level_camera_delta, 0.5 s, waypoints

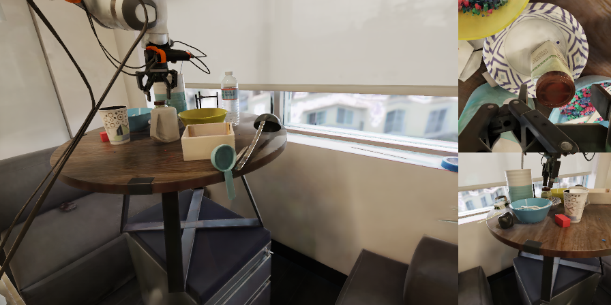R -262 114 867, -13 98 15, -82 -2 -58, 70. Camera 231, -2 36 93, 100 5 0

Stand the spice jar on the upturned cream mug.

R500518507502501498499
